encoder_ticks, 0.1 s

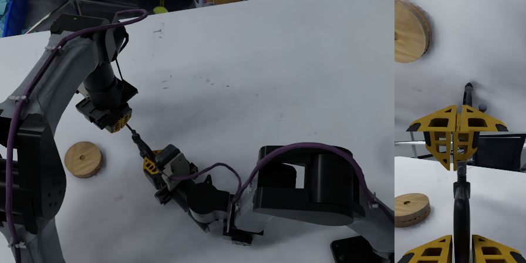R joints 70 133 48 79 37 3, 262 114 55, 84 54 -7, 54 -84 0, 13. L joints -21 116 99 -79 4 -58, 330 172 104, -14 -3 -99, 60 -80 -6, 0. Camera -59 79 806, 44 -8 -90, -19 -98 0
2843,3560,2598,2949,2469,2082,13,1814,3367,3169,1143,2097,1393,0

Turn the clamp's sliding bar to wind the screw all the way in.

2842,3564,2590,2944,2439,2086,0,1756,3424,3240,1152,2101,1386,0
